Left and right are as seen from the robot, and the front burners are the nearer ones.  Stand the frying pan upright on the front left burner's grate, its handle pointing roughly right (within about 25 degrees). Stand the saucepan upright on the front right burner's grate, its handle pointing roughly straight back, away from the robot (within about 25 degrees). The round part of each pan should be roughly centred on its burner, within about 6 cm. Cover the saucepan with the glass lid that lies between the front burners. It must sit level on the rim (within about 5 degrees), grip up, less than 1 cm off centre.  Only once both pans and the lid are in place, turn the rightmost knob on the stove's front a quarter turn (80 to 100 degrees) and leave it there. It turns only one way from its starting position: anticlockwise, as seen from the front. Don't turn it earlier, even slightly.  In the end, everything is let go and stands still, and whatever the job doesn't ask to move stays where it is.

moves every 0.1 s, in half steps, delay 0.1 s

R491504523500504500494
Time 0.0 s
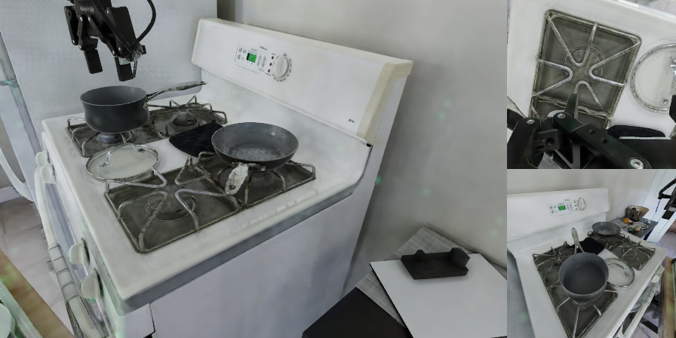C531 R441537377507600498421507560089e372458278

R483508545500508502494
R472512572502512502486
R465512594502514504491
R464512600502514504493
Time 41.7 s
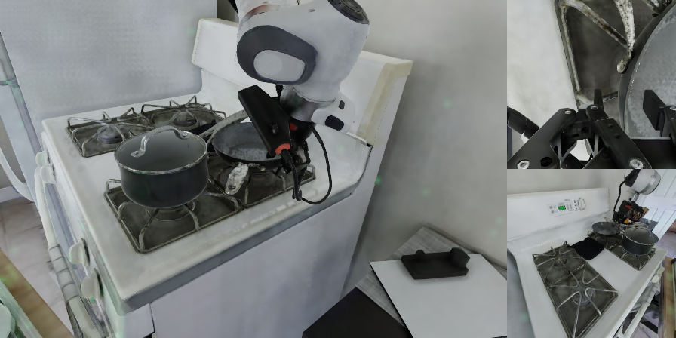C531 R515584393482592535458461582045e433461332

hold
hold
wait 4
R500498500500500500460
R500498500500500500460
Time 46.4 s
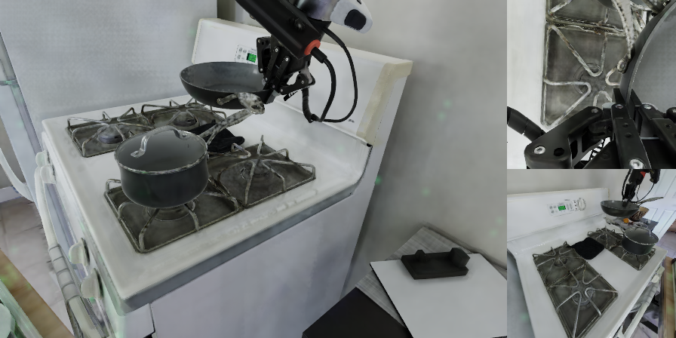C531 R506545389470591529435458564008e421453321

R436490536496494496492
R434490538496494496492
R428490544496492496492
R442490535498494496492
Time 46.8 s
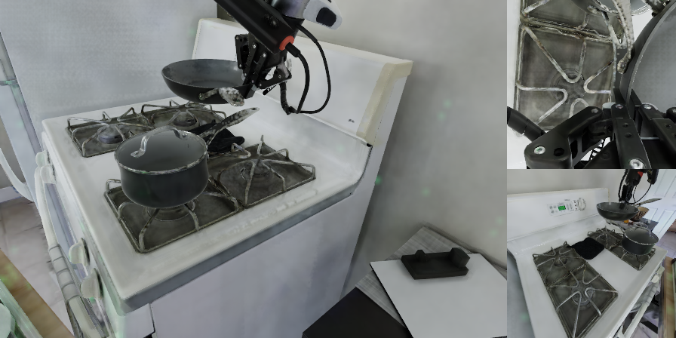C531 R497545397468591527432458560008e418452321

R440490537498492496492
R438490538498492496492
R430490544498492496492
R442490535498494496492
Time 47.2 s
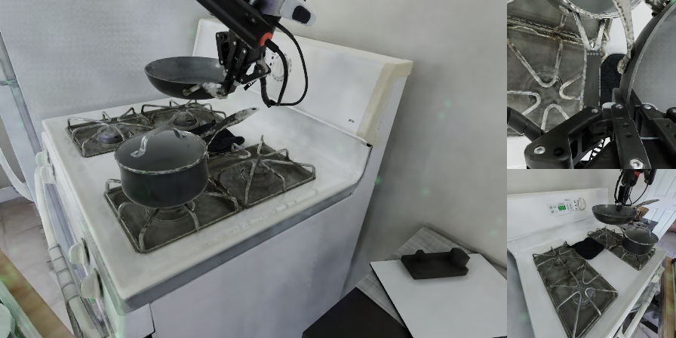C531 R488546403467591525428458556008e415452321

R440490539498494496492
R438490542498494496492
R433490548498492496492
R444490539498494496492
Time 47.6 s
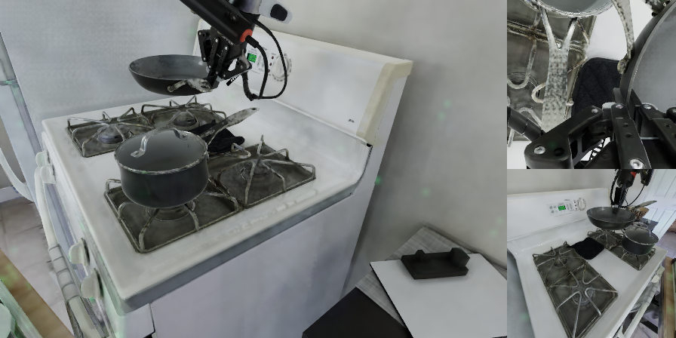C531 R478546412465591522424459550008e413451322

R442490541498494496492
R440490543500494496492
R435490548500492496492
R446488539500494496492
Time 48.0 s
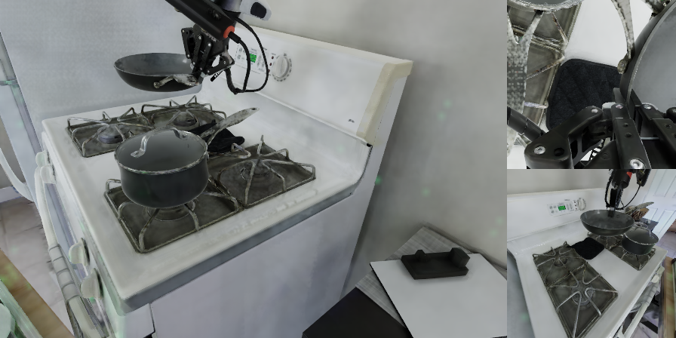C531 R468547419464591520421459546008e412451323

R442490543500494496492
R441494545500494496492
R435496552500494498492
R446498543
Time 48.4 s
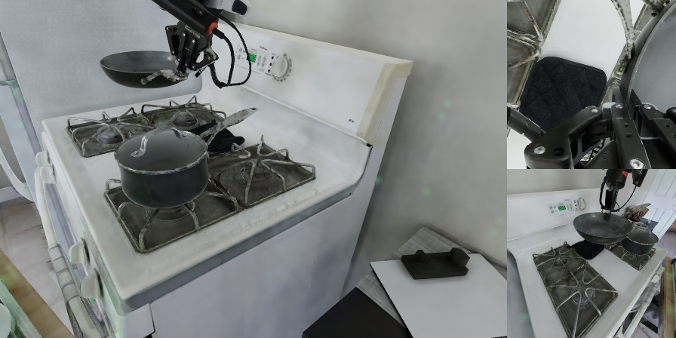C531 R459547426464591517418460540008e410451325

R447506547500496498492
R445512551500494498492
R439520558500494500492
R451516549
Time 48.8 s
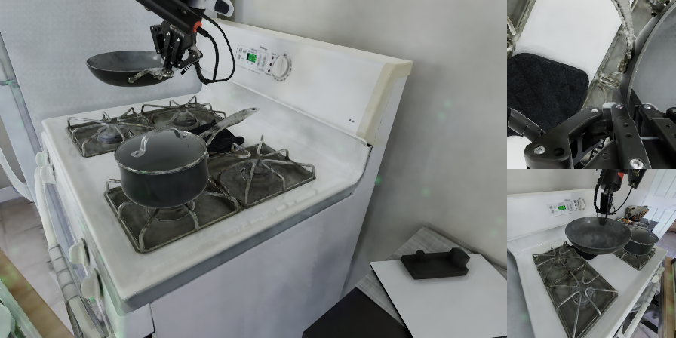C531 R450548431463592516416460536008e409452326

R451522549500498500492
R449528551500498500492
R443534555500496500492
R453528547
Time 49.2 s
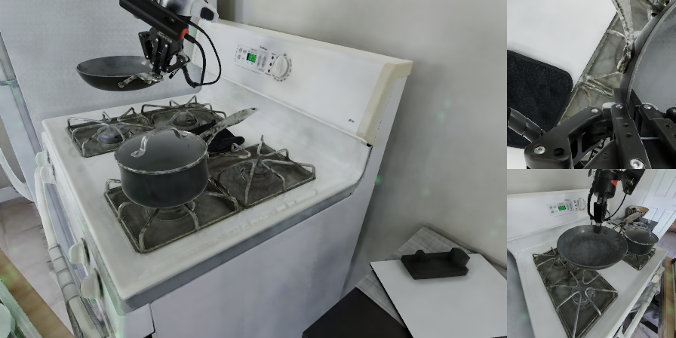C531 R441552437463592513414461532008e409452329

R453536547500500502492
R452542545500500502492
R447550549502500502492
R456540543
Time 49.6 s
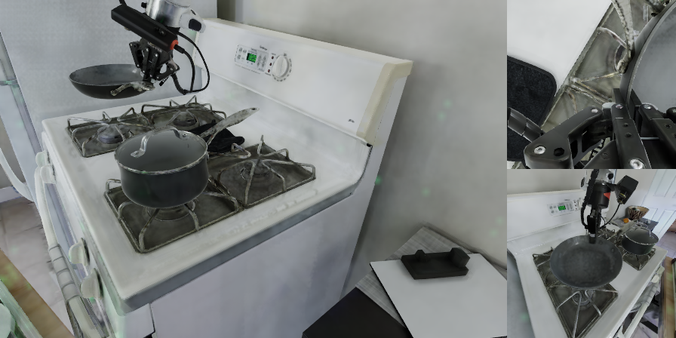C531 R432560443463592511412461529008e410454335

R456546539502502502492
R460552536500502502492
R462554534
R470554528
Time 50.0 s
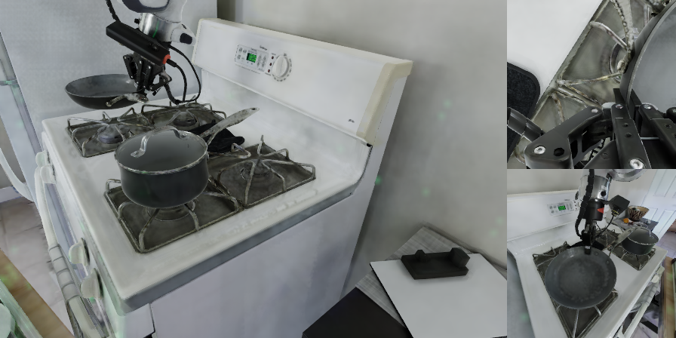C531 R426569448463592510412461526008e411457340

R477550523
R485540519502504502492
R491530515
R493520512
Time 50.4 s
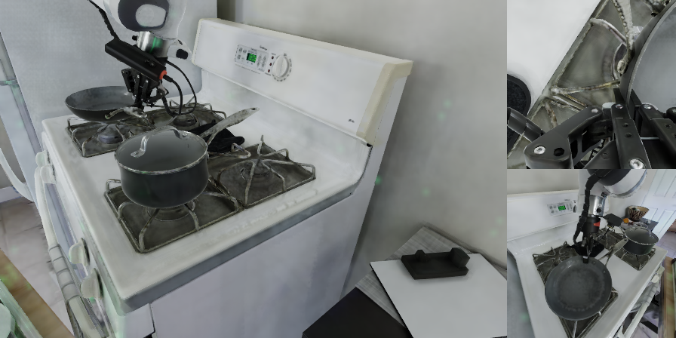C531 R423578450463592510412462527008e413459344

R495514510
R495512510
R493510510
R493512510
